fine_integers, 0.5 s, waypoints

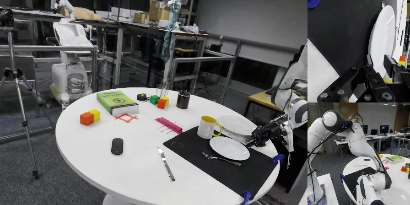R 437 -137 38, 38 77 -51, 22 45 86, 26. Camera 161 846 547, 65 -66 -38, -66 -74 13
43718,-13653,3778,5754,24808,14203,2564

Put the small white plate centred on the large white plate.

44620,-12066,2572,5877,25048,13886,2593
